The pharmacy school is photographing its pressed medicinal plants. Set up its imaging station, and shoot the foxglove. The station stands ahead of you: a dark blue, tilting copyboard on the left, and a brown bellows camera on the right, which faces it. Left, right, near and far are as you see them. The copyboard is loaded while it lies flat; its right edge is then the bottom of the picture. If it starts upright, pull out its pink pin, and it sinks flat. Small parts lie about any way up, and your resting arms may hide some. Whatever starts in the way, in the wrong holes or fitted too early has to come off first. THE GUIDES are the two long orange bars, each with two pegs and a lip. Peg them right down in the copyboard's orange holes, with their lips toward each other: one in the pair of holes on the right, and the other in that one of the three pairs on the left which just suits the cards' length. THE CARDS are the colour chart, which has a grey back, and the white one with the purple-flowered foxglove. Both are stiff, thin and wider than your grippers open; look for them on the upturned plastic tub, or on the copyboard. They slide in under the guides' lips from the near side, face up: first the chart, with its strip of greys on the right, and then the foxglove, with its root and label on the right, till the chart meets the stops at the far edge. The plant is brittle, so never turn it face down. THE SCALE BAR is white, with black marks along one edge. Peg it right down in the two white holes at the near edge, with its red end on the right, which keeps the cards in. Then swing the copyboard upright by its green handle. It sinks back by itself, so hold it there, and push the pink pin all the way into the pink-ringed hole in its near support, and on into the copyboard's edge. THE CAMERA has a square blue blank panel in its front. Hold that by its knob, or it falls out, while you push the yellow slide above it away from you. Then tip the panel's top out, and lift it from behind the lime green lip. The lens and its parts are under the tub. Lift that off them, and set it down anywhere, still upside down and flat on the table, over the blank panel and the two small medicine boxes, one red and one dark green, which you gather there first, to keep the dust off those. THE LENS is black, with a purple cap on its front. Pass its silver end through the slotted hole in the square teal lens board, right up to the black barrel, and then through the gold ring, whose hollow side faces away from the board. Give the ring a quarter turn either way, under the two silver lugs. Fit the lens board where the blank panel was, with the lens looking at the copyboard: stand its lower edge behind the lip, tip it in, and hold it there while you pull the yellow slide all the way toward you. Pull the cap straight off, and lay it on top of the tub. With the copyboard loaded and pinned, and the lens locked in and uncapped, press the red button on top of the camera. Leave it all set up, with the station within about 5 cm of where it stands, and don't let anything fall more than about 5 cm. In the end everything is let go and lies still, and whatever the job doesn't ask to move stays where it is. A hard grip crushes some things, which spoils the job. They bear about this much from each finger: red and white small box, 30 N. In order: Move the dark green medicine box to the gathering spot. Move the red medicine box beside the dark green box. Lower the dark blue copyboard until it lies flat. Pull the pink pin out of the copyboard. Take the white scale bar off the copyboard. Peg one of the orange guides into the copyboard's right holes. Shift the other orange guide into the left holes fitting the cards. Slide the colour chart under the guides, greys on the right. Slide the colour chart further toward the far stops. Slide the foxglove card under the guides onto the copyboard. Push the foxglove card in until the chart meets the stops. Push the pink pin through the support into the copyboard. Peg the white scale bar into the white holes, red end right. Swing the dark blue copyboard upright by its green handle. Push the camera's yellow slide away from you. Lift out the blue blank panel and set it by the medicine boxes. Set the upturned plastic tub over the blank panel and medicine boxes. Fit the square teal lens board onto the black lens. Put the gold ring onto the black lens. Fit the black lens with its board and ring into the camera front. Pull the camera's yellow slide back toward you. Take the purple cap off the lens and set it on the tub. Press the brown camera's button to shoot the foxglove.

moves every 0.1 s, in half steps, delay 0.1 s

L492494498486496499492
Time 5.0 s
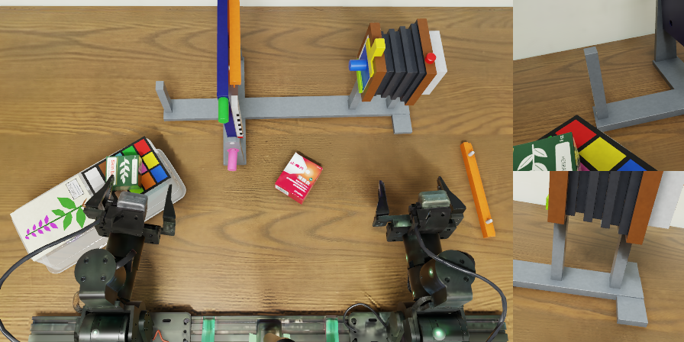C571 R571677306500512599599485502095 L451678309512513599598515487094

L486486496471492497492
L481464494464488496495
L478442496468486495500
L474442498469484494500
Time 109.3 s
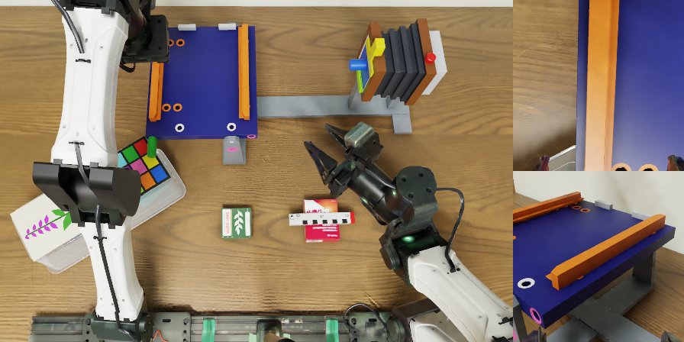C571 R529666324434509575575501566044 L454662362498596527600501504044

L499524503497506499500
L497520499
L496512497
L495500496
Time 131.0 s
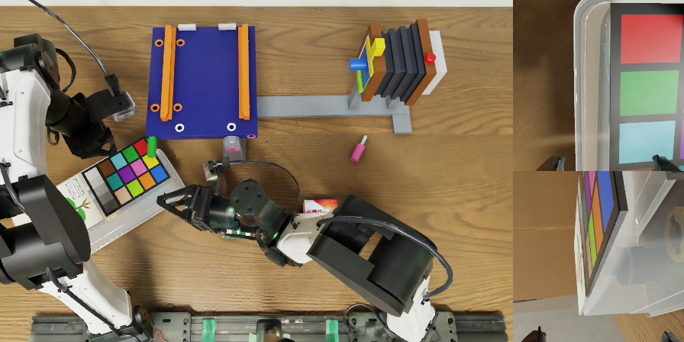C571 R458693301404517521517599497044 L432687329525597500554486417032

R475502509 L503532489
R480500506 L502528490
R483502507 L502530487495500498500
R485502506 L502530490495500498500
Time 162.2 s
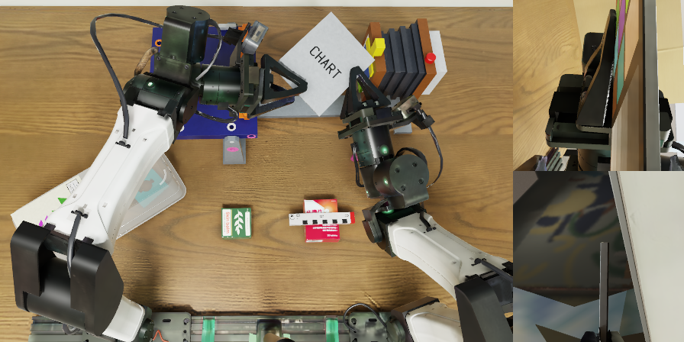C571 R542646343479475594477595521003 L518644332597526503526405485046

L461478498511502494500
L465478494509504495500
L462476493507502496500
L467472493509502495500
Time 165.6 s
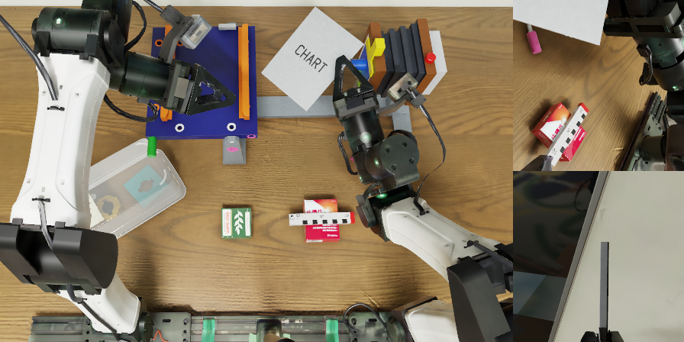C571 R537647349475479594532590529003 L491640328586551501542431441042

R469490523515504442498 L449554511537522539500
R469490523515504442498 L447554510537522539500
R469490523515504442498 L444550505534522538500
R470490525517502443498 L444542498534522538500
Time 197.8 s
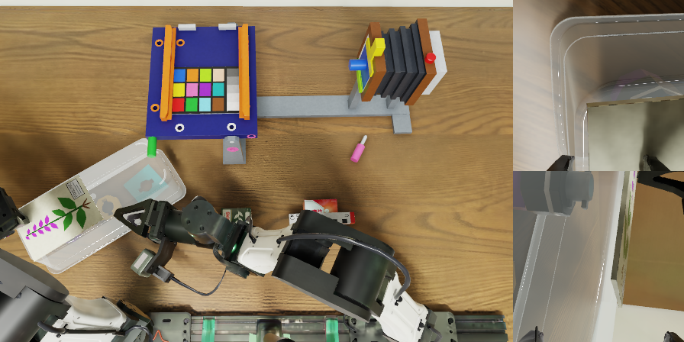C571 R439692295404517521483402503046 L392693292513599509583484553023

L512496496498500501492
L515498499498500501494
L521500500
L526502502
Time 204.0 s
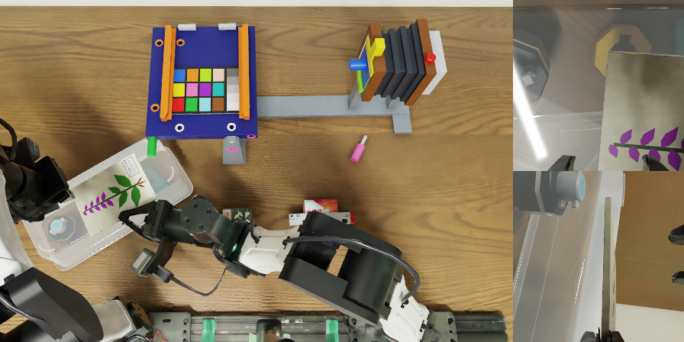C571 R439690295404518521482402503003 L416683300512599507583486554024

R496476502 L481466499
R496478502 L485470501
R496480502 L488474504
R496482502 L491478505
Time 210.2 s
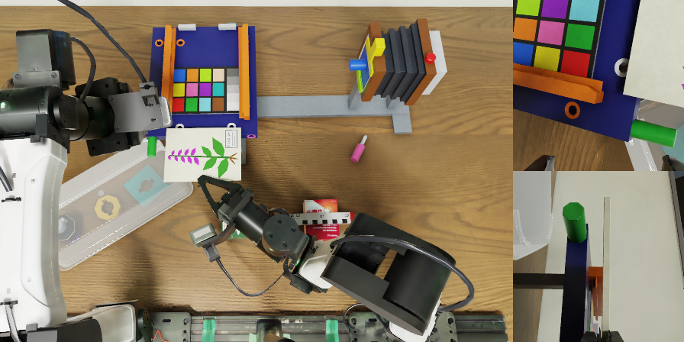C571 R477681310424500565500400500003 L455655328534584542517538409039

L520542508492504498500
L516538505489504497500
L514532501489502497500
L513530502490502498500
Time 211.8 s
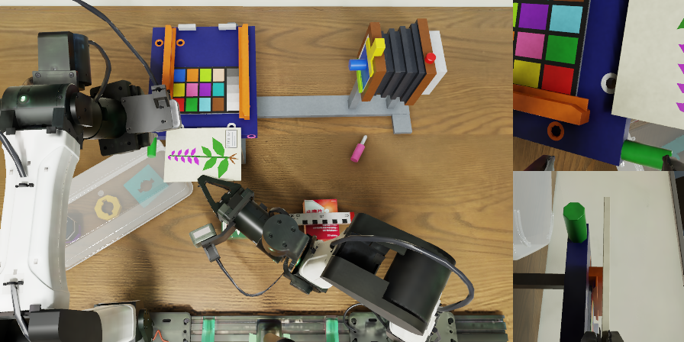C571 R477681310424501565499400500003 L458661329536585537515534407040

R502506517496500500498
R500504516
R499502514
R497500511
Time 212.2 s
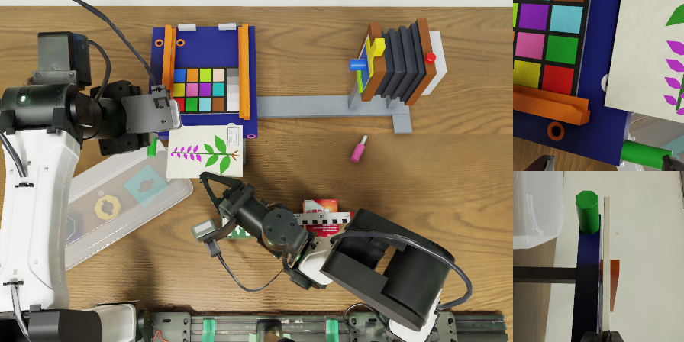C571 R477683312425503566498400502003 L458661329536585537515534407040

R498500510
R498498513
R498500510
R498498505
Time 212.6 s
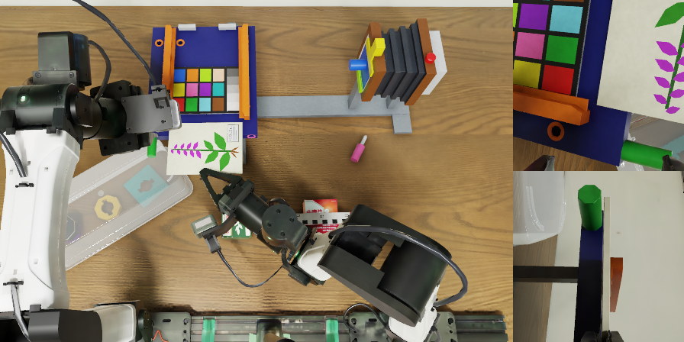C571 R477684314425503566498400503003 L458661329536585537515534407040

hold
hold
R499500507
R499500512
R500500516
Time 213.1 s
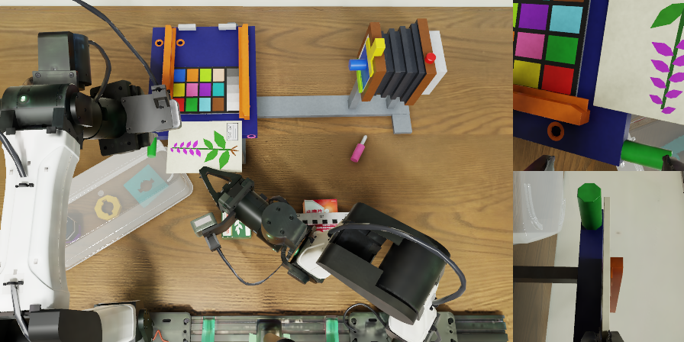C571 R477684315424503565499400502003 L458661329536585537515534407040

R500500518
R500500516
R499500514
R499500514
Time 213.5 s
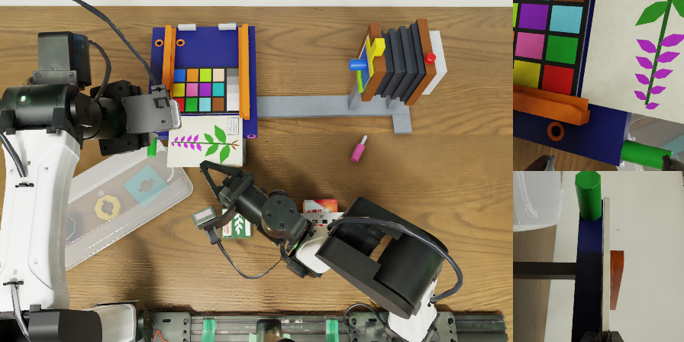C571 R477684318424502566499400502003 L458661329536585537515534407040

R499500514
R500500516503500501498
R500500516
R500500513
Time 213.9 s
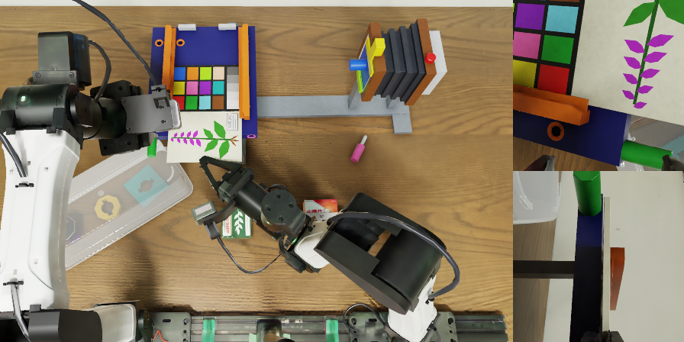C571 R477684320424502565499400502003 L458661329536585537515534407040

R501500515
R502500517
R501500515
R500500516
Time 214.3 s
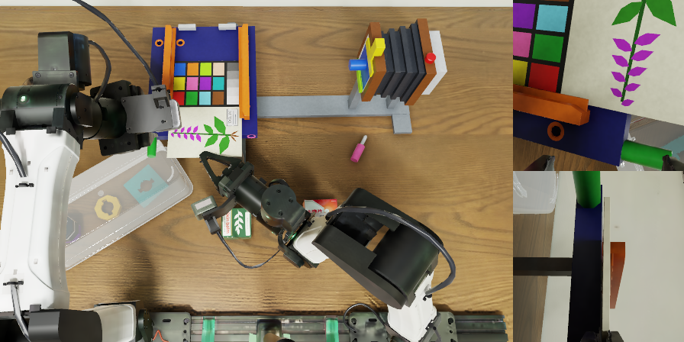C571 R477684323424501566500400502003 L458661329536585537515534407040

R500500516
R500500516
R500500516
R500500516502498499498
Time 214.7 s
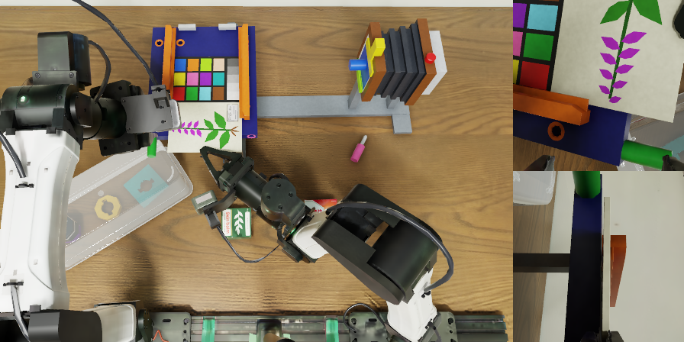C571 R477684325425501566500400502003 L458661329536585538515534407040

R500500513
R499500514
R500500516504500498498
R500500516
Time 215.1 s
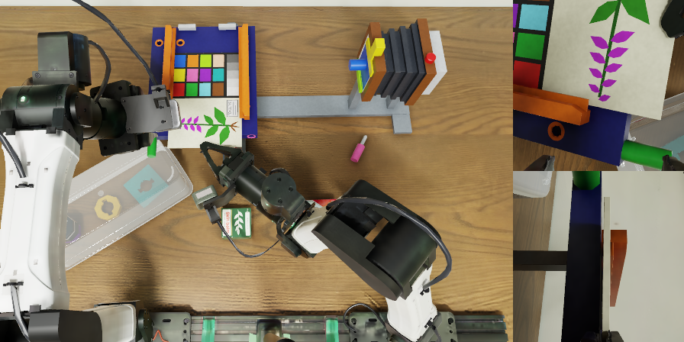C571 R477684327424501565500400502003 L458661329536585538515534407040

R500500509
R500500504
hold
hold
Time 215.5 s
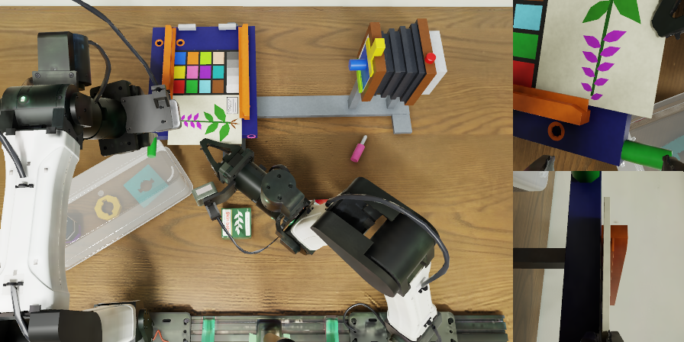C571 R477684329424501565500400501003 L458661329536585538515534407040

R499500503504500498524
R499500503502500499524
R501500502502500499516
hold
hold
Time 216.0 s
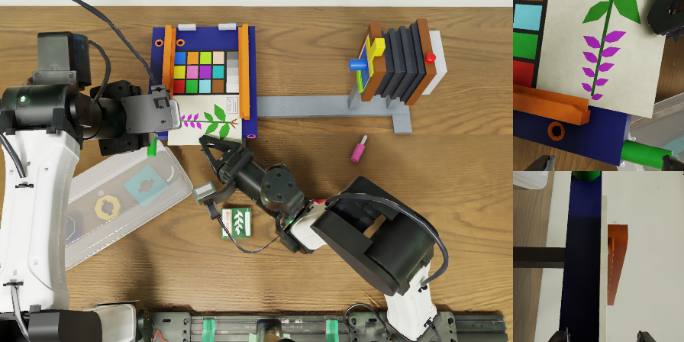C571 R477684329424501565499400500025 L458661329536585538515534407040

hold
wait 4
R523502479 L519506501496500509500
R546502459 L535514502490502519500
R551508455 L536516504489500522500
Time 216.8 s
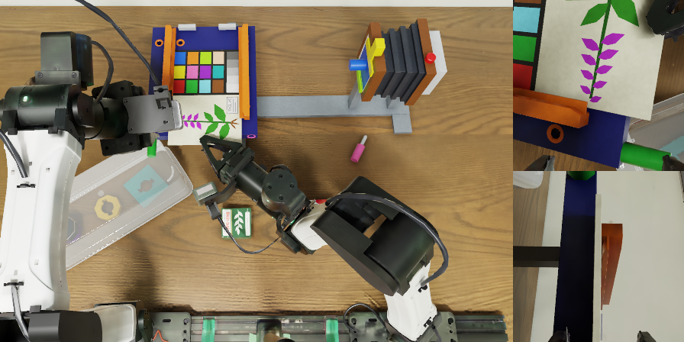C571 R478684328424500565500400500025 L460661328536586537513534407040

R553492451488502504516 L534520509486496528500
R556472448479506511516 L536526512482494534500
R550468453468510517508 L546528514480494540500
R539470463461514521500 L544530515481492544500
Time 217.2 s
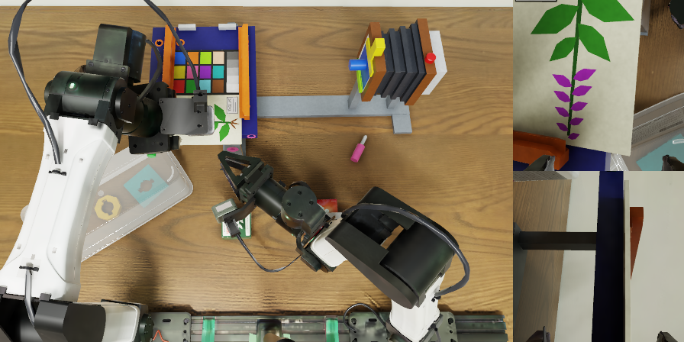C571 R487686320425506566498400507041 L470664327526592528504528404040

R535476472458518523500 L541532517483492545500
R532476471456520524500 L540536520487492543500
R534476470455524526500 L519548526493490533500
R535474472456526528500 L499560528498490522500
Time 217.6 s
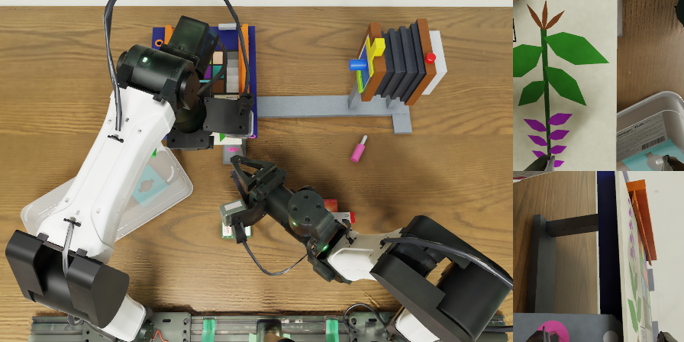C571 R492684317430517569505404529041 L479670327508598517498517401040

R537476471458530527500 L488542524502490512500
R540480472458532527500 L487532509497492511500
R541478471461534530500 L489520506496494509500
R544478472464538530500 L490518507498496508500
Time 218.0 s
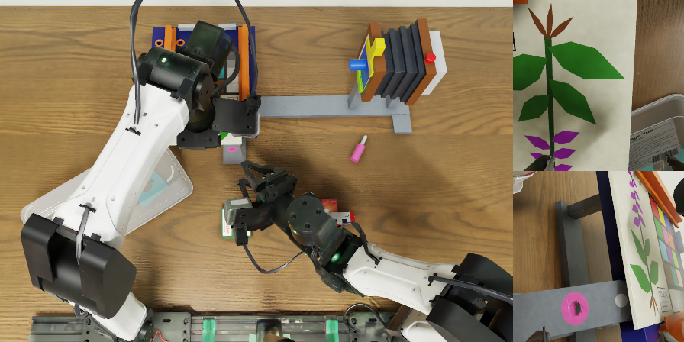C571 R496682313437528572517414548041 L479674330504598518500518402040

R546480476469542530500 L490518507498496508500
R548482479471546531500 L492518506498496508500
R549482485474548532500 L493516504498496508500
R548482488477548533500 L495512503498498505500
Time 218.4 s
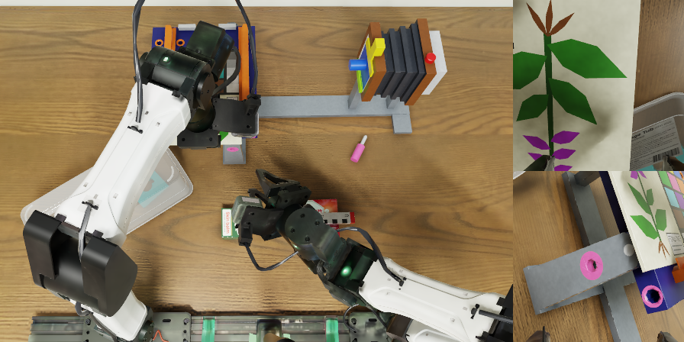C571 R503682308448537577534426558041 L479675330502598517500517401040

R548480492480550535500 L498506501
R546476496481550537500
R545476499484552538500
R542474502487552539500
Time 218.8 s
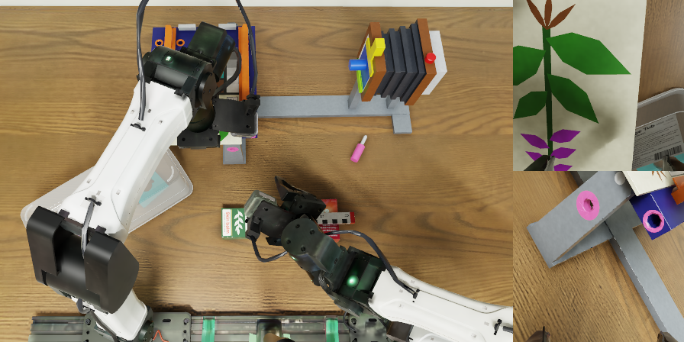C571 R510684306462544582553438558041 L478676331500599517501517401040

R543480504488552538500
R547482507488552538500
R546486510491552539500
R544486510492552540500
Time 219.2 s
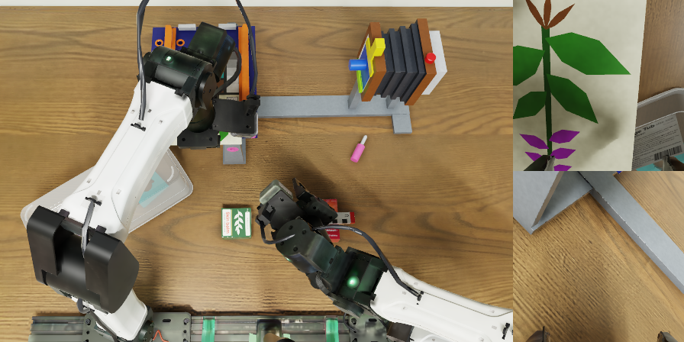C571 R517686306478549584571450549041 L478676331500599517501517401040

R545492512493552538500
R547498516494554535500
R550504521493556533500
R551508523495556532500
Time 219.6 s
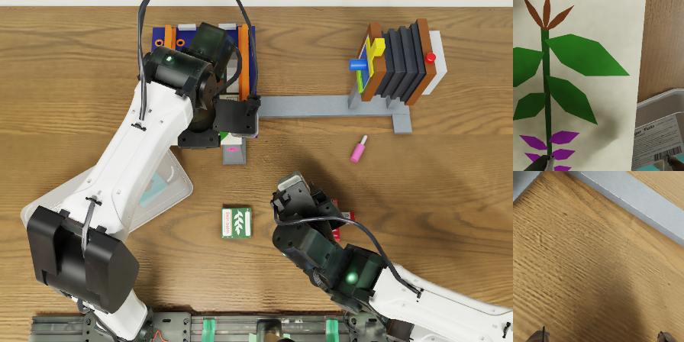C571 R524688307491554584587463533041 L478676331500599517501517401040

R549510524499556532500
R549512524501554531500
R551516523503554528500
R553514524505556527500
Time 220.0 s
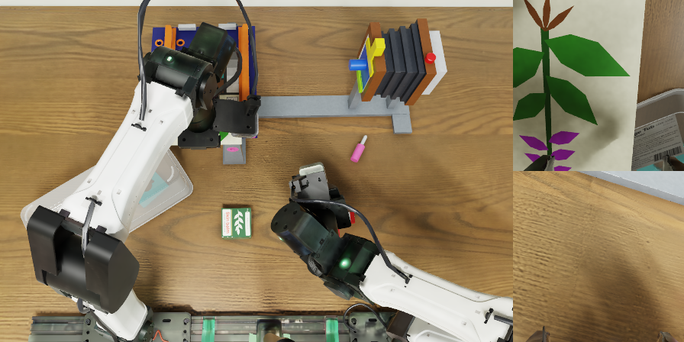C571 R532693310506558581596475511041 L478676331500599517501517401040

R553514524509556525500
R552514525511556526500
R552514525515556524500
R552514525517556523500
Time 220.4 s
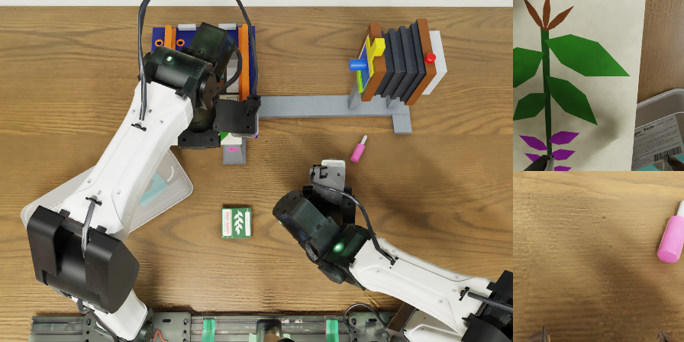C571 R539699313521561577598485486041 L478676331500599517501517401040

R553512526518554520500
R548510526519550519500
R539504522519540515500
R528500523517528511500
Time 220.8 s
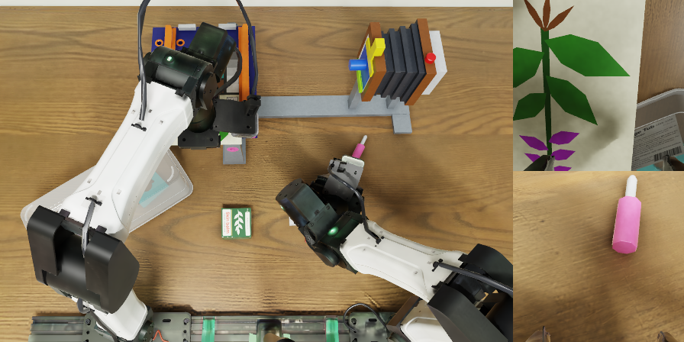C571 R547705316534561572592493462041 L478676331500599517501517401040

R522496524514518506500
R518496522512512501500
R518498517508508498500
R516498514505504497500
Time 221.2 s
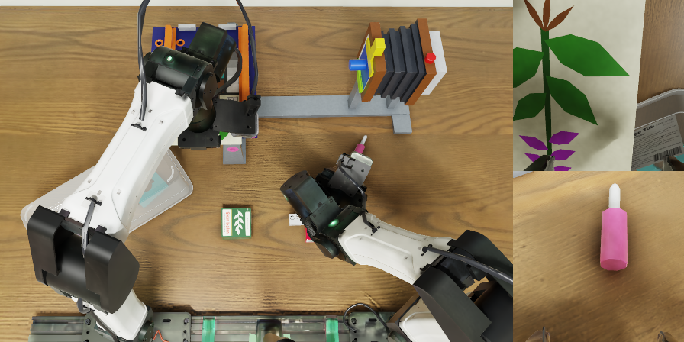C571 R549707319537559571588500453041 L478676331500599517501517401040

R517500511504504495500
R516506509501502493500
R516508505499502494500
R513504502499500494500
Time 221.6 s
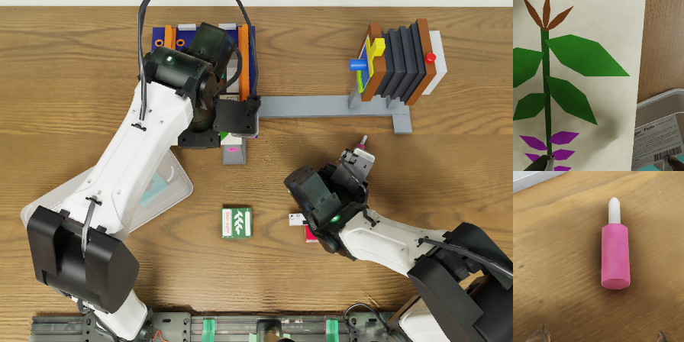C571 R551707322538558572587502452041 L478676331500599517501517401040

R509500500
R507500496
R509500495
R509498495
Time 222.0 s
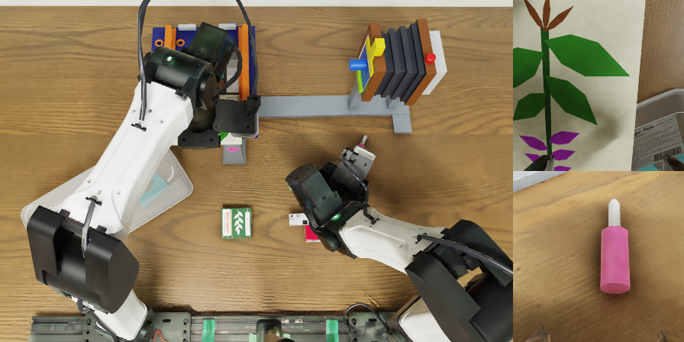C571 R551708323538558572588501452041 L478676331500599517501517401040

R509500495
R509498495
R509500495
R509500495
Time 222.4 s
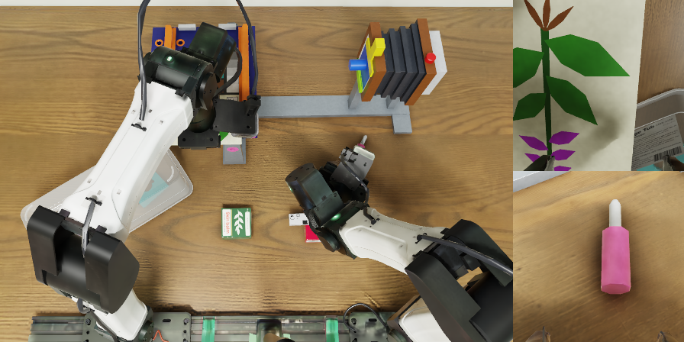C571 R551708323538558572588501452041 L478676331500599517501517401040

R507498496
R505498497
R502498499
hold
